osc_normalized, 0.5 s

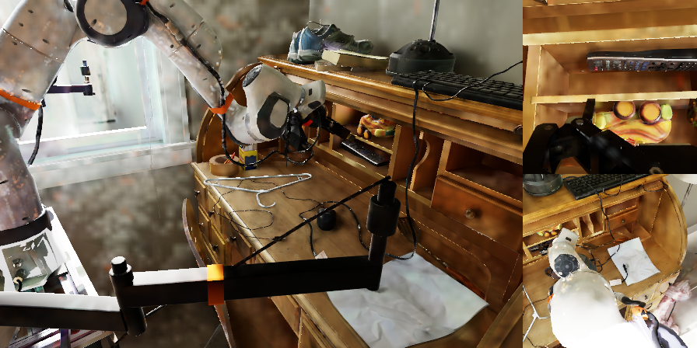R 807 -237 433, 80 -24 -55, 30 95 2, 86. Camera 11 -854 751, 57 71 -41, 78 -62 0

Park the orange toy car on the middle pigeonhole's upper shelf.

[-0.074, 0.018, 0.006, 0.010, 0.004, 0.013, -0.95]
